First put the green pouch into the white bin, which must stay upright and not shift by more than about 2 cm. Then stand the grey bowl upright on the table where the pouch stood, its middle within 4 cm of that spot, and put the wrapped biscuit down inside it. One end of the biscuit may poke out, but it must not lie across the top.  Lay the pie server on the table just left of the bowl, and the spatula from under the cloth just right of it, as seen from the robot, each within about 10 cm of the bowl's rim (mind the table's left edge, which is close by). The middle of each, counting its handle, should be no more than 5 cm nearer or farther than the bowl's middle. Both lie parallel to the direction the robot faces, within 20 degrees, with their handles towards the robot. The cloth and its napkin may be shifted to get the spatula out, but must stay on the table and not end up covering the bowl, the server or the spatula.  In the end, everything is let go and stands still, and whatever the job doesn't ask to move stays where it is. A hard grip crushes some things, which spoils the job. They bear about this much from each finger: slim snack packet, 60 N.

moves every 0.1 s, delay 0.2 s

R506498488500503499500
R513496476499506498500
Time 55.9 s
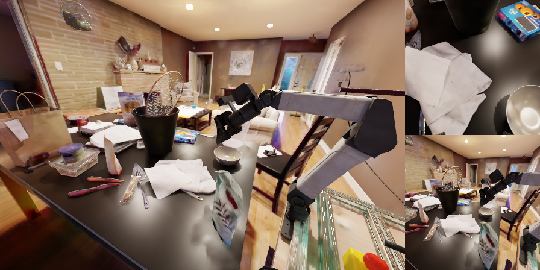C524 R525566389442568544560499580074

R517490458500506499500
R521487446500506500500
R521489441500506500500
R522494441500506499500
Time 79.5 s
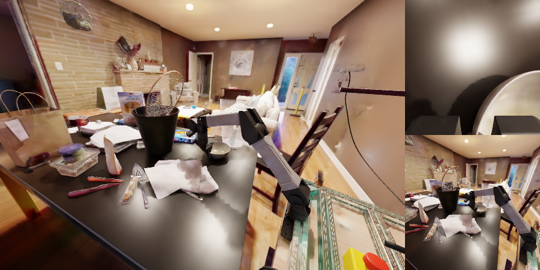C524 R516614434510589545573463557006

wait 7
R501487495499500500495
R503474490498500499495
R499459481500498501495
R495444472502496503495
R497442454504493503495
R497441436505489503495
R499449424504487503495
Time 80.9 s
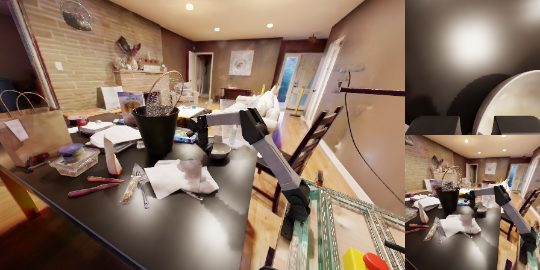C524 R517611428510590542571464560006

R497458425505487503495
R497467430505488504495
R499471433505489504495
R500473434505490505495
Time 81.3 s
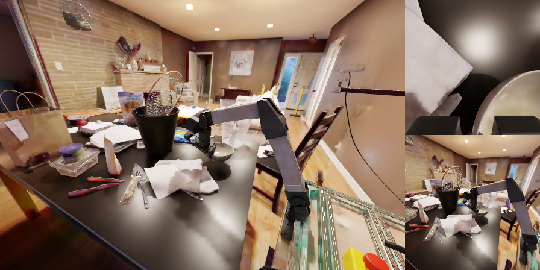C524 R517603404504591542561465571006

R500473434506490505495
R499475434506490506495
R500478434506490505495
R502482436506491505495
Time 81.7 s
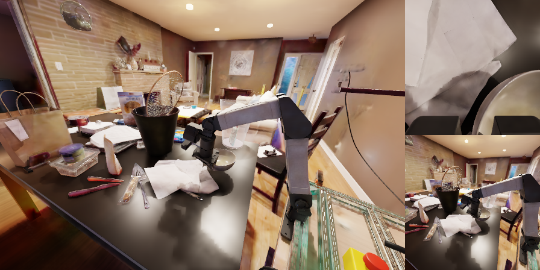C524 R518601377496591540548466581006

R504485437506492504495
R506488438506492503495
R507489438506491503495
R507490438506491503495
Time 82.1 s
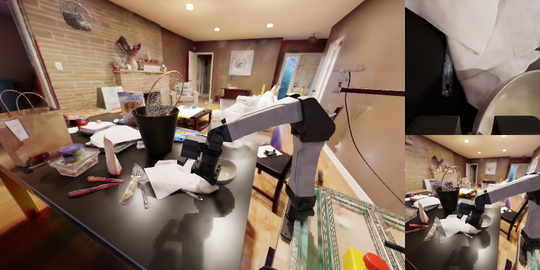C524 R517602353488591539535467588006

R507490439505491504495
R503492441505491505495
R499496442504491506495
R499508458505494504495
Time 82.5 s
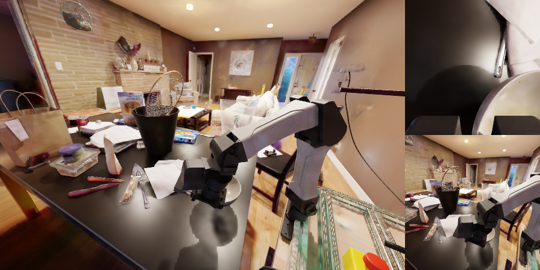C524 R517603332481591536523468592006

R497517472505497503495
R495518487505500504495
R497518497506501503495
R501514504506501502495
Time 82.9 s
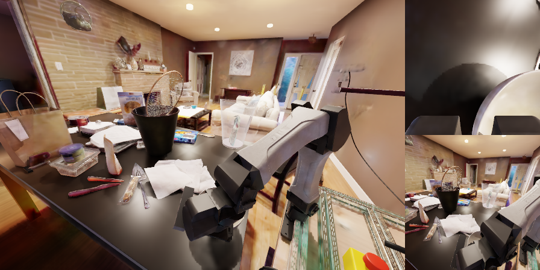C524 R518610315477591534514469594006

R503511506507501501495
R503505504505501501525
R503504504504501500525
R503503503503501500521
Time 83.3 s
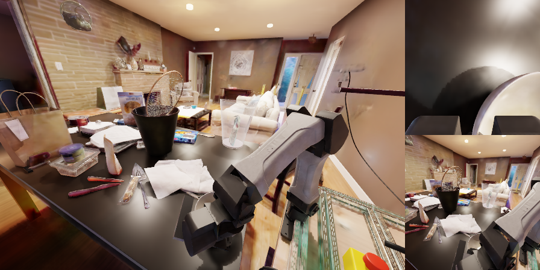C524 R518614315476590537514466593008

R502500501
hold
R501498500
R501498501
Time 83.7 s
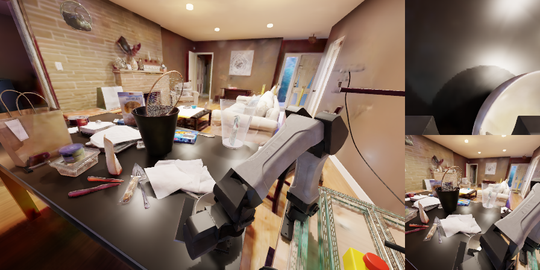C524 R519616316476589539514464592029

R501498500
R502499500
R502499500
R501499499
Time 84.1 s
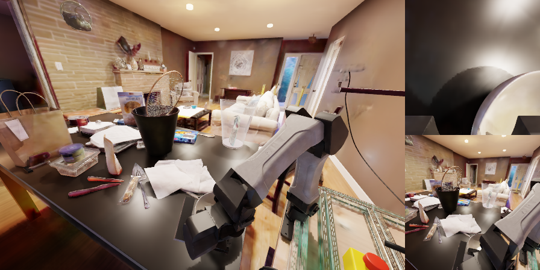C524 R518616317476589540516463592029

hold
hold
hold
hold
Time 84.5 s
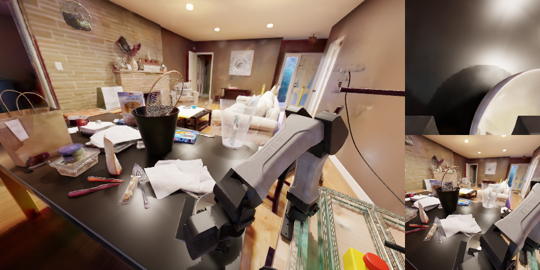C524 R519616317477589540515463592029

hold
hold
hold
hold
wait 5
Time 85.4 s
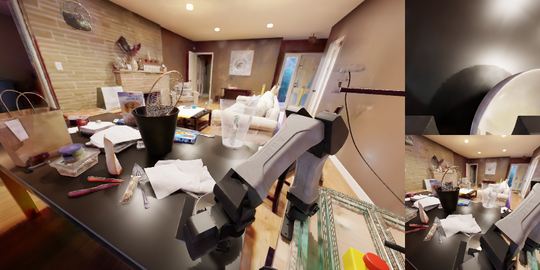C524 R519615317476589540515463592029

hold
R510488499501501497500
R519476497503502495500
R515460491502502498500
R508450487501501502500
R485445497500504510500
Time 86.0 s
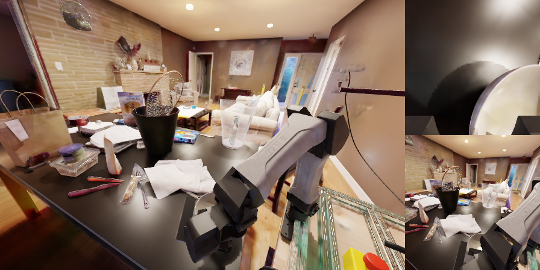C524 R521612315478589541514461591029

R467443508499508516500
R451454521499512521505
R442465532499515523505
R439481538501517522509
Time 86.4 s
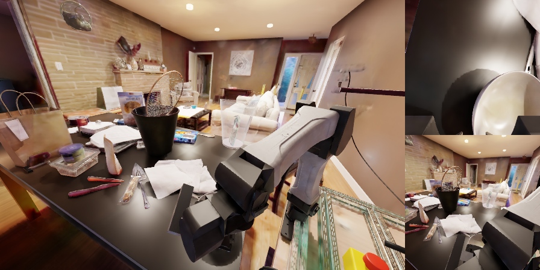C524 R512596311469586540522466591030

R436491537501517522506
R433499534501516523510
R433502533501516523506
R433500533500516524510
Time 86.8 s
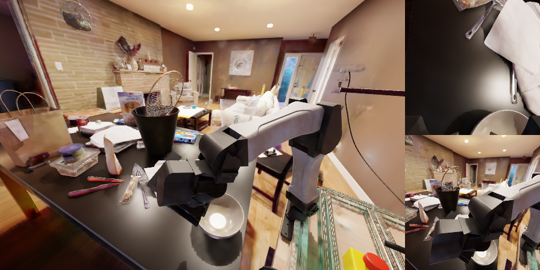C524 R496591321460579546542471586041

R431496533500516526506
R431494533500516526510
R431494534500517526506
R431497534500516525509
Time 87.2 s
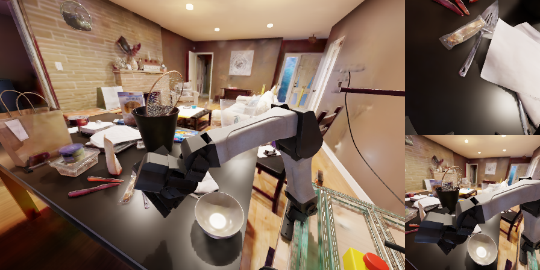C524 R474593332452569554561482577053

R434500535500516524505
R441505533500514521506
R448509530500512518500
R456514526500510515500
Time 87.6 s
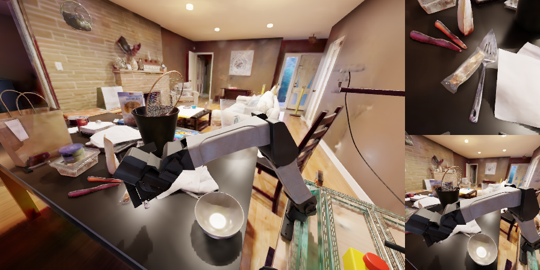C524 R454595341447558561574497567062

R461518524500509513500
R468519521500508510500
R473519520500507508500
R483511516500505506500
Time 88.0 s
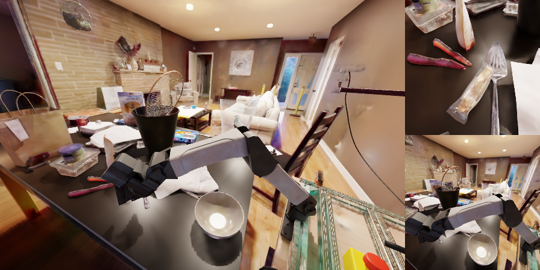C524 R442601345445553565578504562064

R491503513500504505500
R496496510500503504500
R496495509500502504500
R497496509500502503500
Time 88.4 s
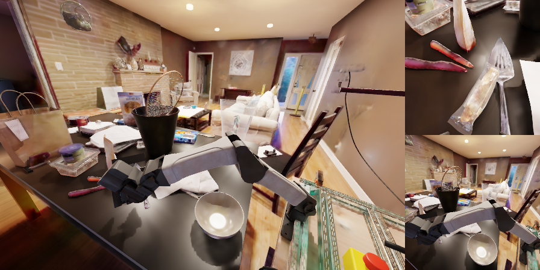C524 R438606348446551567580507559064

R498496509500502503500
R499498508
R500499506
R501500503
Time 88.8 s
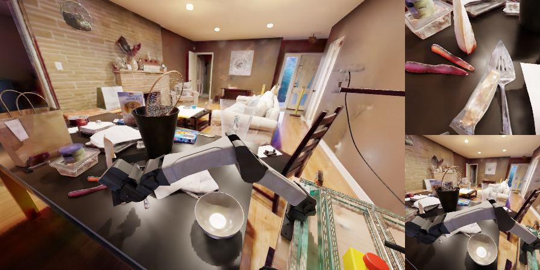C524 R437605349445549568581509559064

R502501500
R502501499
R502501499
R501499498
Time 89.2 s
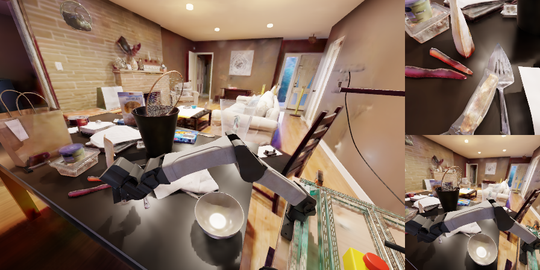C524 R437606350446549568581509558064

R501498498
R501498499
R501498499
R500497499
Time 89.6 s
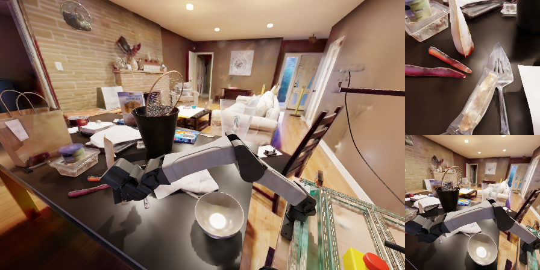C524 R437606350446549568581509558064

R499496498
R499496499
R499496500
R499496500
R499496500
R499496500
R499496500
R499496499
R491501508502500501500
R482506516503499503500
R476515524504500503507
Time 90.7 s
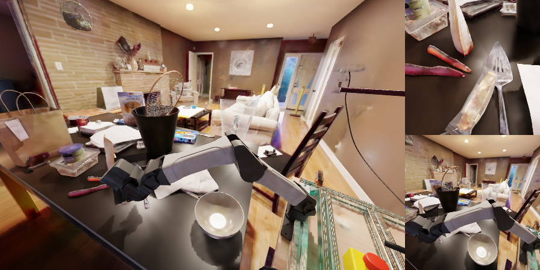C524 R437606350446549568581509558064

R474534532504501501507
R482550529504501497505
R490556521503500495500
R498553509502498494500
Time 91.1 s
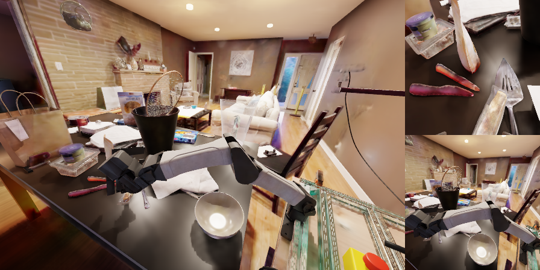C524 R428604358443542570581516556071

R499545502502498495500
R499538498501497495500
R500535498501498495500
R501535498501498494500
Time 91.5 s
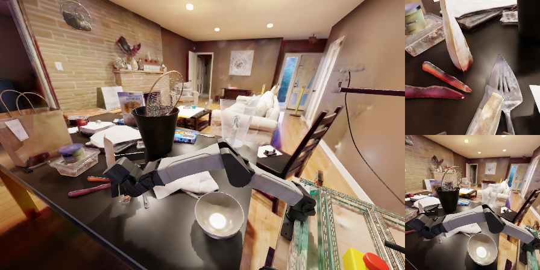C524 R428610361444542572582514556071

R502534498501498494500
R502532498501498494500
R501531498501498495500
R502528498501498495500
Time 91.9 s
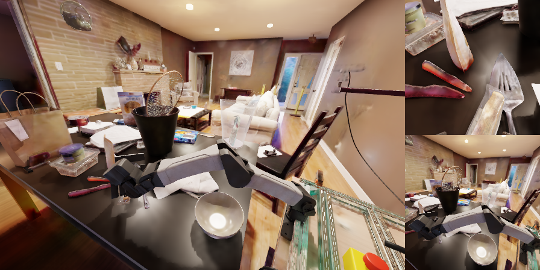C524 R428612361444542572582513556071

R502520498500498496500
R502509498
R501504498
R501504498
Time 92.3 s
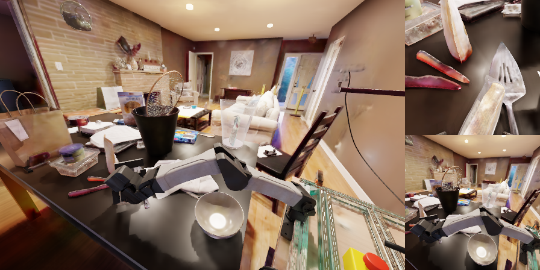C524 R428618361445543572582509557071

R501504499
R502504499
R502503500499500499494
R503503501499500500495
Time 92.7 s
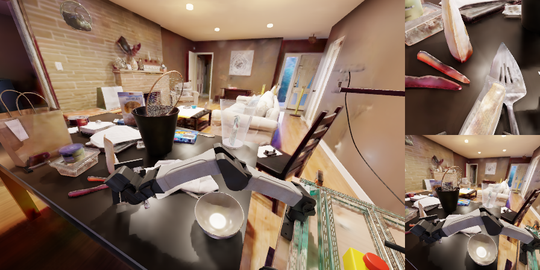C524 R428618361445543572582509557071

R504503501499499499490
R503502500
R505503500498499499490
R503502499497498500500
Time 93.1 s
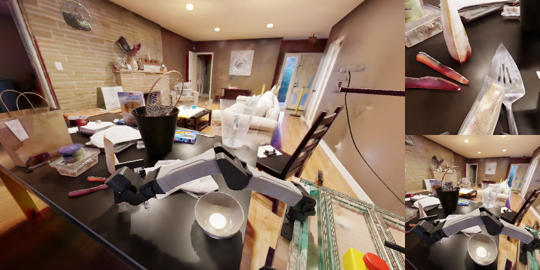C524 R429618362446541573582508556056

R504502499497498499490
R504502499497498499494
R504502499497498498489
R504502499497498499500
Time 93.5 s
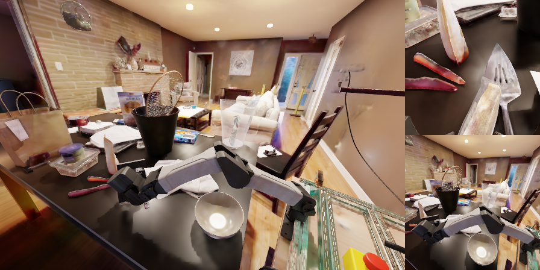C524 R430618363446541573582509556047

R506502500497498497489
R506502499497498498500
R508504499497498495482
R509506498497498494488
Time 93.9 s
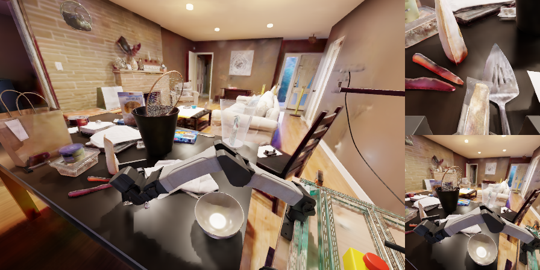C524 R431618363445541573582509556031

R509493499497498494489
R510481499498498494491
R508469500498499496491
R505458501498500499491
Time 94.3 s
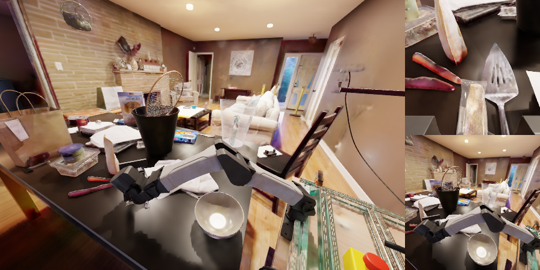C524 R431618363445542572581509557028

R502458502
R499458503500501503490
R497458504500502505490
R496458504500502506490
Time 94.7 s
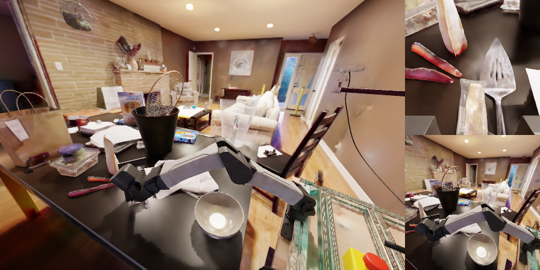C524 R433618362446548570581505559028

R496458505500502507490
R495458505501502508490
R494460505501502508490
R494468505501502507490
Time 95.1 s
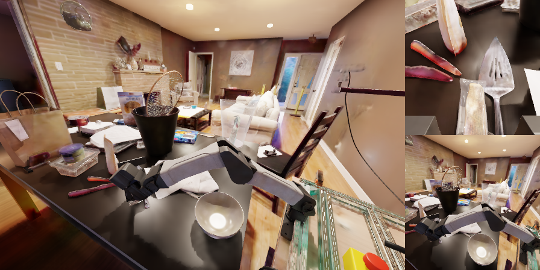C524 R434616362446548569580504559027

R497481505501502505490
R501498504
R503509504
R503513502
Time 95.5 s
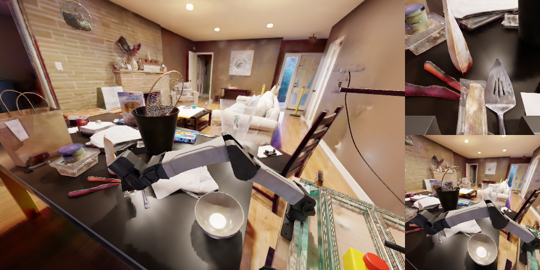C524 R431605362443544570580511559027

R502512501
R502512500
R501510500
R501509499
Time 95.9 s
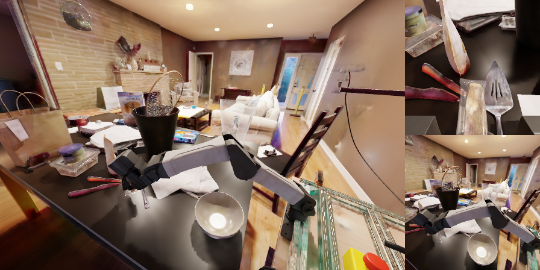C524 R432605363444544571581510558027

R500507499
R500506499
R500505499
R500506499
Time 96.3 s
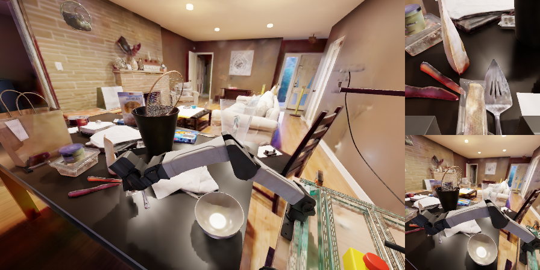C524 R432606363444544571581510558027

R500506500
R500506500
R500505499
R500504499
R500502500
hold
